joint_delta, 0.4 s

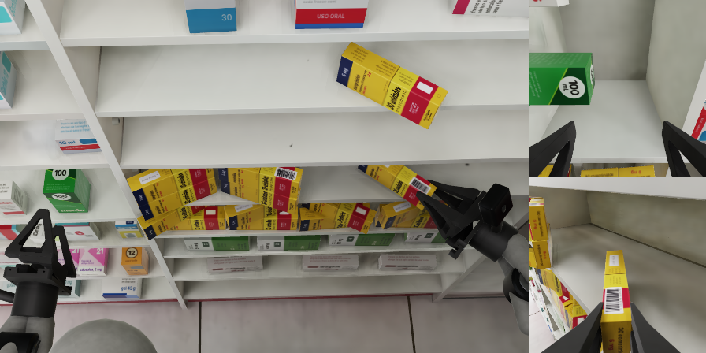R joints 12 34 -18 -63 29 -52 -47, 377 -185 -97, 67 74 -5, 74 -67 2, 21. L joints 40 38 16 -92 112 20 -42, 341 369 -89, 100 -9 1, -1 1 100, 70. Camera 16 70 810, 40 -1 -92, -3 -100 0

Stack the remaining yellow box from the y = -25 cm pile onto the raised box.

R504504496493508505501487 L500500500500500500500499
